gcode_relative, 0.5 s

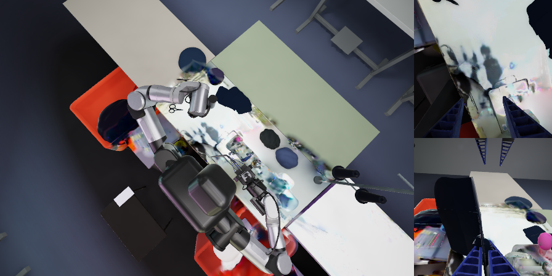R 244 -19 322, 5 99 -11, 100 -4 8, 9. L 281 292 372, 5 13 -99, 96 -27 1, 50. Camera 116 51 1334, 10 11 -99, 74 -67 0

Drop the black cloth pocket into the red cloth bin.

T1 G91 G1 X-26.0 Y-117.6 Z-9.1 A-5.3 B5.0 C-10.3 S0.0
T2 G91 G1 X0.1 Y0.8 Z-1.0 A0.0 B0.0 C0.0 S50.4
